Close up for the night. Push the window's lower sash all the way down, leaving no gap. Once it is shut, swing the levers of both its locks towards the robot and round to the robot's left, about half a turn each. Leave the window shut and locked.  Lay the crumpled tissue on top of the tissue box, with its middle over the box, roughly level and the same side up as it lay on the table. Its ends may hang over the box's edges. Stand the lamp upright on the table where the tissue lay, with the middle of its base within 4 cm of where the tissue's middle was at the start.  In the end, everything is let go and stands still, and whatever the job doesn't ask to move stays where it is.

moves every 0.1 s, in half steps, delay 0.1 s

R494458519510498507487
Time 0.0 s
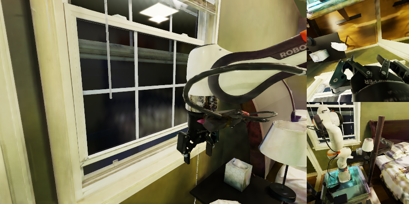C511 R535573357503600503410504457083e633480292

R486416537518494514487
R483376554526492520478
R483352563532490523487
R486344566534488522475
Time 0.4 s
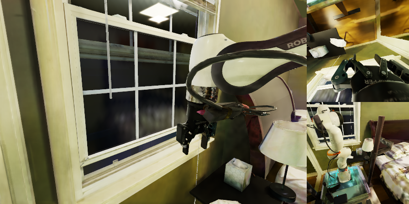C511 R531561362494599512411500455059e636481290

R486346566534488522485
R485350568534488522475
R483352567532488521482
R483354569533488519478
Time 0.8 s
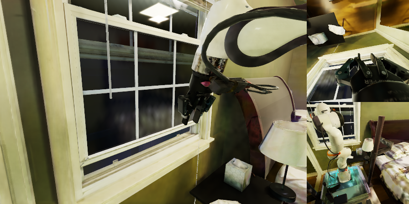C511 R529539371481594528413497451031e640481285

R483352569533488519487
R481352568533488519476
R481352568533488519485
R481352568535488520481
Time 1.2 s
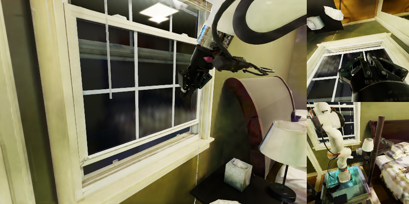C511 R525518380469586541416495446011e642481284

R481352568535488520489
R481350568533488519500
R481350568533488519500
R480350570533488519500
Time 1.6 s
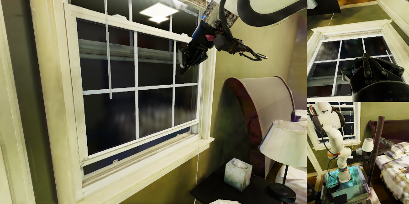C511 R523496389456573552419494441000e642481284

R477352573534488517500
R474352574534488517500
R471352575534490517500
R469350576535490520500
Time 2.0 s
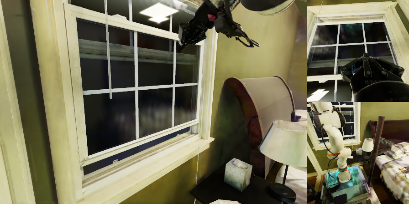C511 R520475397446558561423494437000e641481287

R469350576535490520500
R469348576535488520500
R468348573533488519500
R464346572533488519500
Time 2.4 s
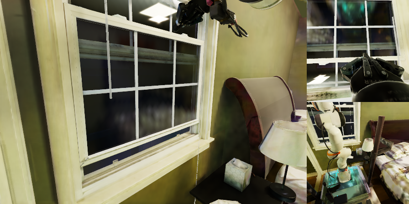C511 R518454407438541567426497433000e637480293

R461346568532486521500
R465388550524488515500
R471430531514490508500
R476460515507494503500
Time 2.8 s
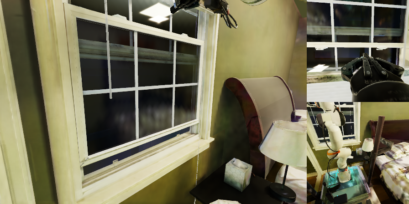C511 R516438415433527569428499431000e632480300

R481472504505494502500
R484478502504494502500
R487480501504496502500
R490486502
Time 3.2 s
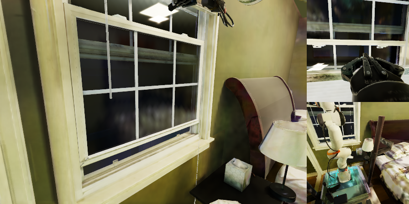C511 R514436415432526568429500429000e630481302

R495492502
R497496503
hold
hold
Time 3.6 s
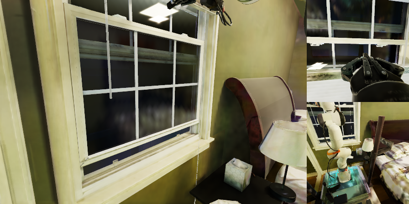C511 R513435416431525568430500429000e629481304

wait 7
R477504512
R451508526
R425510541502500501500
R429506541
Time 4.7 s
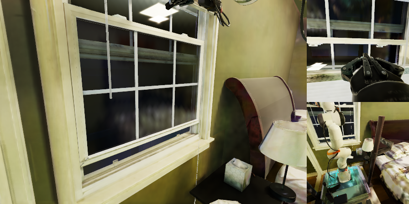C511 R509436418430525567431500428000e626482306

R424504547
R421498550502504505500
R415494554504504506500
R429492547502504505500
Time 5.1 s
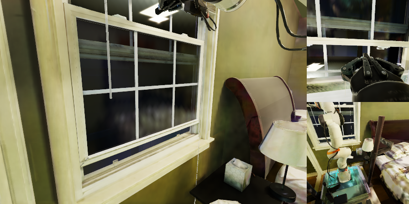C511 R498439423430525567431502427000e618485315

R428500549502504505500
R428508554501506507500
R437510549499506506500
R453526543500506504500
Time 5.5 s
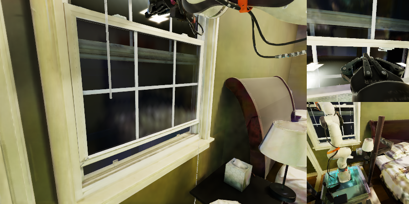C511 R486442429429523567432502427000e609490323

R471538535498506504500
R489556526499506502500
R499568517497506501500
R506588511496506498500
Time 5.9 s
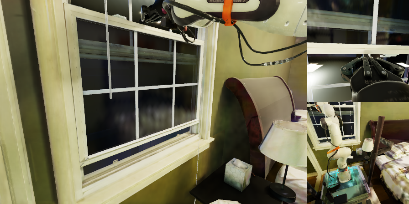C511 R482446432429521567432501427000e606492326

R509618509492506494500
R512648507487506490500
R512648507484506486500
R509670509479506482500
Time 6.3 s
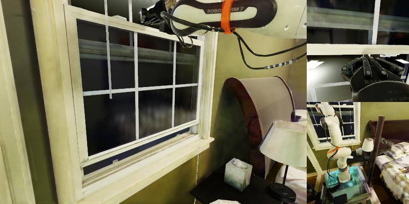C511 R482449432428515567432501427000e608491324

R509656509480506480500
R509670509480506480500
R509656509482506481500
R509670509480506480500
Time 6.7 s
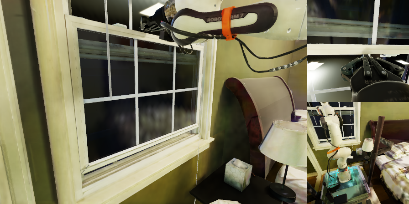C511 R482456432428517567432501427000e609490323

R509658509482506481500
R509644509481506483500
R509630509481506483500
R509642509481506483500
